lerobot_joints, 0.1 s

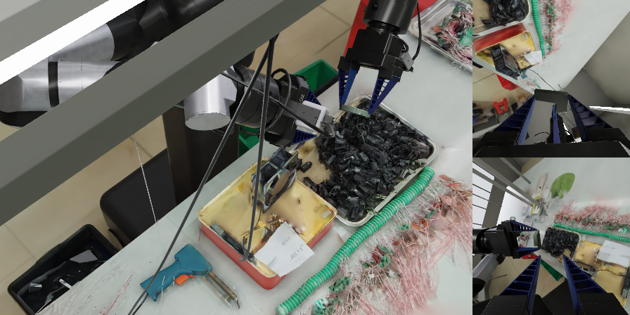R joints 55 -122 -80 -131 49 -34 123, 335 -65 391, 33 70 -64, 32 -72 -62, 47. L joints -38 55 -3 -135 86 76 -54, 344 48 353, 33 -70 -64, 89 0 46, 70. Camera 717 -630 1227, -42 40 -82, 69 72 0
{"right_j1.pos": 55.0, "right_j2.pos": -121.6, "right_j3.pos": -80.0, "right_j4.pos": -131.2, "right_j5.pos": 48.7, "right_j6.pos": -34.3, "right_j7.pos": 123.4, "right_grip.pos": 45, "left_j1.pos": -37.6, "left_j2.pos": 55.4, "left_j3.pos": -3.1, "left_j4.pos": -135.3, "left_j5.pos": 85.8, "left_j6.pos": 76.2, "left_j7.pos": -53.6, "left_grip.pos": 68}

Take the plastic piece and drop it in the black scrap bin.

{"right_j1.pos": 51.8, "right_j2.pos": -127.6, "right_j3.pos": -81.1, "right_j4.pos": -127.3, "right_j5.pos": 48.5, "right_j6.pos": -34.0, "right_j7.pos": 127.5, "right_grip.pos": 46, "left_j1.pos": -45.9, "left_j2.pos": 52.8, "left_j3.pos": -8.1, "left_j4.pos": -133.1, "left_j5.pos": 83.1, "left_j6.pos": 76.7, "left_j7.pos": -58.4, "left_grip.pos": 28}
